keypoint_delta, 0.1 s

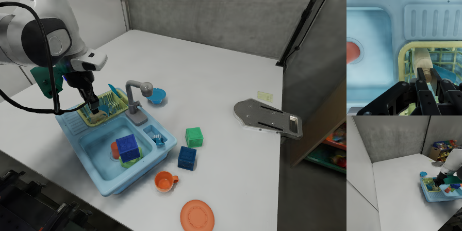R -267 420 431, 0 100 -1, -66 0 75, 15. Camera 557, 1 72 69, 100 -2 0

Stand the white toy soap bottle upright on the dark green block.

R501491502490501511509501489
